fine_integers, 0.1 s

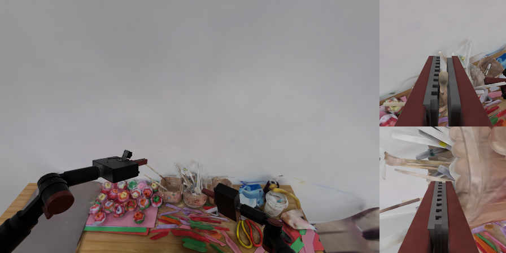R 566 -62 109, 60 76 -24, -16 -19 -97, 0. L 575 183 299, 64 -62 -46, -54 -78 31, 4. Base. Camera 103 -1 829, 79 0 -61, -1 -100 -1
56602,-6188,10854,-17393,6123,-4724,0,57525,18336,29940,22416,-4744,11855,441,0,0,0

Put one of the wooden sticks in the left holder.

56330,-6178,10550,-17500,6245,-4705,0,58947,18337,26806,22801,-4497,10559,0,-6,2,4
